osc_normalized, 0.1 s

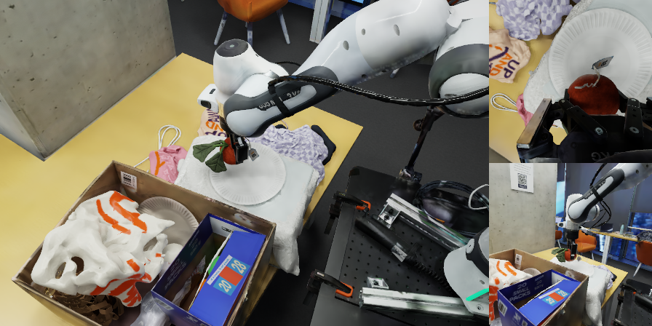R 668 -63 234, 2 -2 -100, -68 73 -3, 74. Camera 371 536 1010, 26 -57 -78, -91 -41 0

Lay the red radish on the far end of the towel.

[0.052, 0.017, 0.002, 0.001, -0.006, 0.107, 0.23]
